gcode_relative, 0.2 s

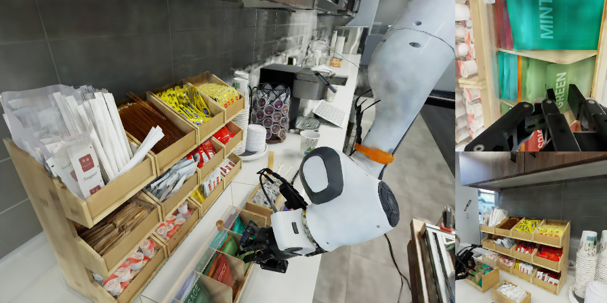R 516 228 67, 67 4 -74, -74 -4 -68, 22. Camera 362 608 571, 42 -77 -48, -87 -49 3

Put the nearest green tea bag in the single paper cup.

G91 G1 X-3.7 Y-0.5 Z0.9 A-0.2 B7.0 C-0.3 S21.9
